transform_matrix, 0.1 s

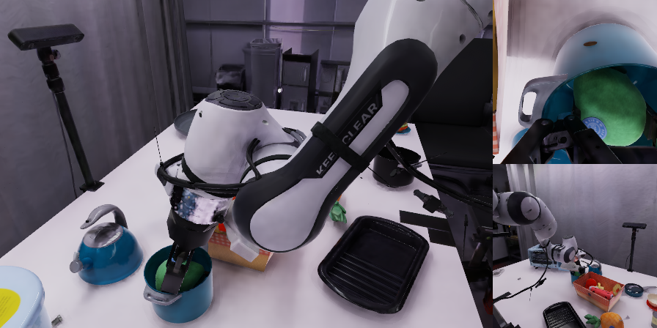R 746 166 55, 32 9 -94, -25 97 1, 57. Camera 503 503 511, 27 -82 -50, -95 -31 0
matrix: -0.913 -0.250 0.322 0.746 -0.233 0.968 0.089 0.166 -0.334 0.006 -0.943 0.055; gripper: 0.057

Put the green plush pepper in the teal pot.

matrix: -0.910 -0.249 0.332 0.749 -0.235 0.968 0.085 0.166 -0.343 -0.001 -0.939 0.052; gripper: 0.071
